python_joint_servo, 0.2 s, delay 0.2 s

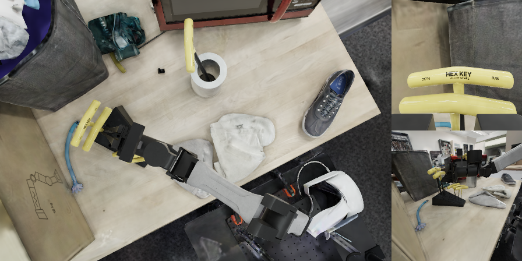R joints 34 124 96 28 -8 4, 528 388 137, 74 67 -1, 67 -74 -7, 8. Camera 388 178 896, 4 -2 -100, -46 -89 0
arm.servo_j([0.592, 2.172, 1.676, 0.490, -0.142, 0.069])
arm.gripper.move(0.008)

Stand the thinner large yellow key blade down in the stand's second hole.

arm.servo_j([0.597, 2.152, 1.617, 0.558, -0.137, 0.051])
arm.gripper.move(0.000)
